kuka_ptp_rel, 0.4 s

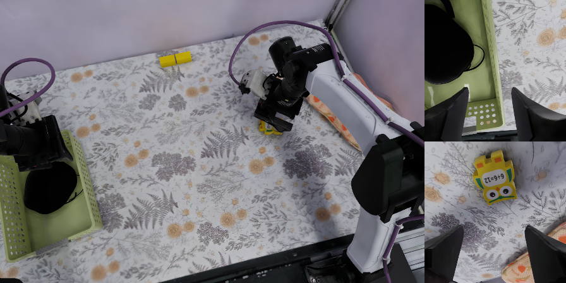R joints 6 122 105 -67 -6 -47, 412 -267 90, 9 12 -99, 81 -59 0, 74. L joints 3 116 108 -68 6 -1, 415 310 153, 26 -9 -96, 4 -99 10, 49. Camera 149 -3 772, 33 -8 -94, -24 -97 0

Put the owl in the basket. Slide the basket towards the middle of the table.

R: PTP_REL {A1 3.07, A2 5.09, A3 5.86, A4 -2.93, A5 2.82, A6 -6.44}
R: GRIP(74.0)
L: PTP_REL {A1 -0.81, A2 16.03, A3 22.99, A4 -14.17, A5 -2.94, A6 -2.97}
L: GRIP(47.6)
